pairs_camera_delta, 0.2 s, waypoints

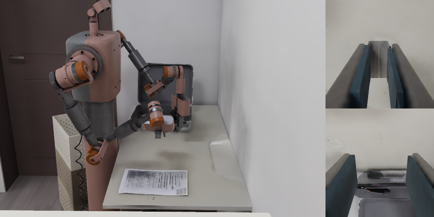R -10 124 1832, 9 47 88, -99 -4 13, 32. L 90 86 1963, 0 94 34, -40 -31 86, 11. Camera 879, 0 -94 -34

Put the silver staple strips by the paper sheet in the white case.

R: position x=+0 y=-1 z=+1 rotation rx=+0.2 ry=-0.1 rz=-0.1 grip=-1 | L: position x=+19 y=-21 z=+7 rotation rx=-0.5 ry=+0.1 rz=-0.1 grip=-11
